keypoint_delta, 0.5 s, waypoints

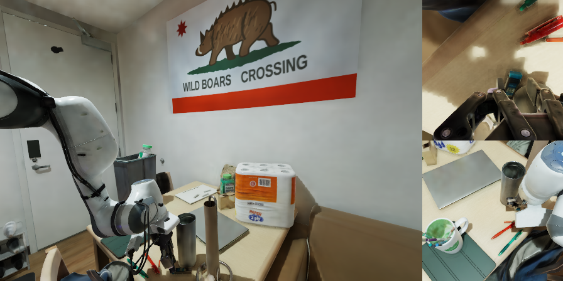R -157 538 580, 24 97 4, -19 1 98, 38. Camera 575, 0 11 99, 100 2 0

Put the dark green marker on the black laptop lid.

R501521502504499496503498505
